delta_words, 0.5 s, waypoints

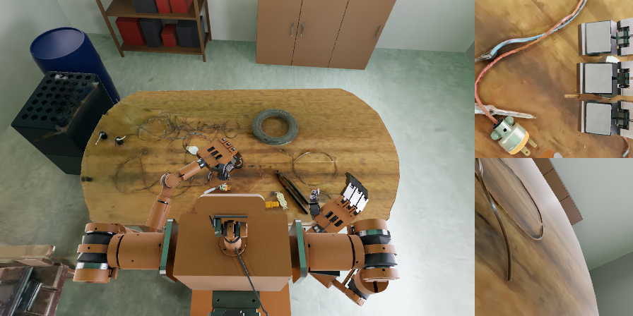R 383 1156 545, -6 60 80, -100 -7 -2, 106, tips -130 -33 145, -214 -154 118, -190 -185 116, -164 -212 103. L -81 1190 662, -9 96 -25, 4 25 97, 35, tips -134 62 126, -131 103 124, -106 128 121, -81 153 114. Camera 1283, -2 85 53, 100 3 0

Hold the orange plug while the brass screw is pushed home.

R left 20 up 5 away 17 tipnear 9 ccw 3 tipleft 3 close 8t500498499i508506504m508506504r508506504 L left 25 up 17 away 4 tipnear 1 cw 11 close 1t500500500i501500501r501499500
